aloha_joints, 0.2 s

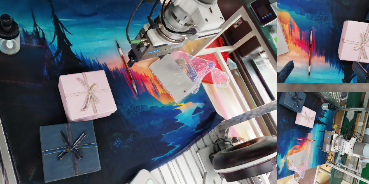R joints -11 -83 80 -88 -90 -14, 549 14 226, 0 -1 -100, 7 -100 1, 111. Camera 798 -377 761, -24 50 -83, 38 84 39
[-0.191, -1.450, 1.398, -1.535, -1.578, -0.239, 1.00]

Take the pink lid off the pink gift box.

[-0.210, -1.442, 1.414, -1.559, -1.578, -0.248, 1.00]
